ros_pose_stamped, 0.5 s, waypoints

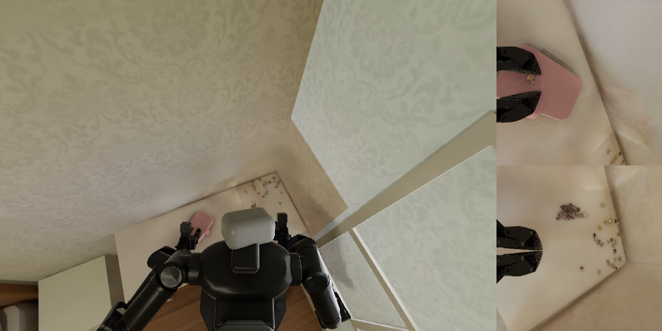R 289 -179 81, 61 4 -79, 6 -100 0, 0. L 250 274 75, 65 -6 -75, -9 -100 0, 25. Camera -84 9 1430, 48 -2 -88, 0 -100 2
right_pose: {position: {x: 0.2888, y: -0.1787, z: 0.0807}, orientation: {x: -0.946, y: -0.029, z: -0.323, w: 0.009}}
right_gripper: {position: 0.0000}
left_pose: {position: {x: 0.2496, y: 0.2738, z: 0.0752}, orientation: {x: 0.936, y: -0.040, z: 0.350, w: 0.016}}
left_gripper: {position: 0.0254}

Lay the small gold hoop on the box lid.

right_pose: {position: {x: 0.2888, y: -0.1788, z: 0.0807}, orientation: {x: -0.946, y: -0.029, z: -0.323, w: 0.008}}
left_pose: {position: {x: 0.3786, y: 0.1143, z: 0.0703}, orientation: {x: 0.934, y: 0.020, z: 0.357, w: -0.012}}
left_gripper: {position: 0.0271}
